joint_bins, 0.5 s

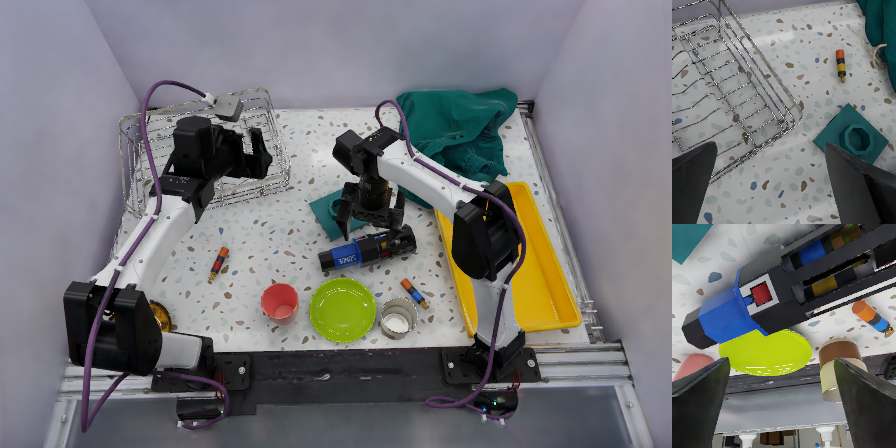R joints 38 118 104 -79 -1 52, 263 -55 110, -7 -2 -100, -24 -97 3, 85. L joints -10 78 62 -9 11 -3, 408 196 232, 83 -34 -44, -31 -94 14, 86. Camera -178 23 961, 49 -1 -87, -3 -100 0

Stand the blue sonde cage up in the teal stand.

122 115 110 137 120 188 255 128 128 128 128 128 128 255
